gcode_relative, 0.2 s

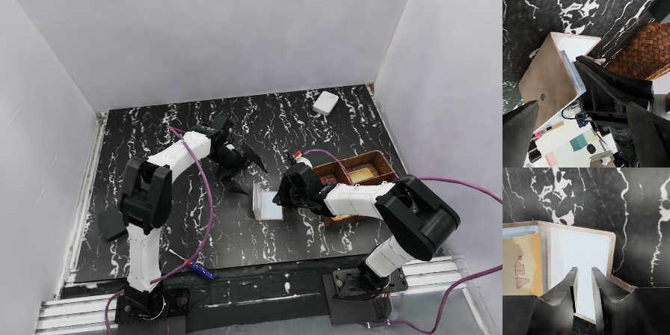R 278 -87 24, 58 37 -73, -2 -89 -46, 15. L 320 -11 88, -10 -59 -80, 51 -72 47, 88. Camera -143 26 891, 54 -4 -84, -10 -99 -2

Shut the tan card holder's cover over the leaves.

T1 G91 G1 X0.0 Y0.0 Z0.0 A0.0 B0.0 C0.0 S15.5
T2 G91 G1 X-0.2 Y-0.9 Z-0.6 A-0.3 B0.0 C-0.1 S87.6
